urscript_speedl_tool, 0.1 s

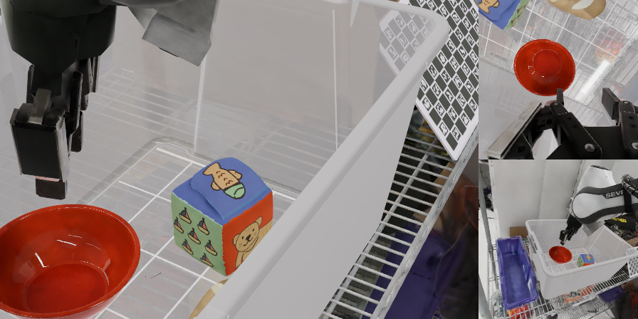R -136 342 458, -15 99 8, -5 7 -100, 52. Camera 576, 0 59 80, 100 0 0

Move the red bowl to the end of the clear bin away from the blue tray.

speedl(in_tool([-0.024, -0.014, 0.079, -0.03, -0.03, -0.14]), a=5)
rq_move(103)
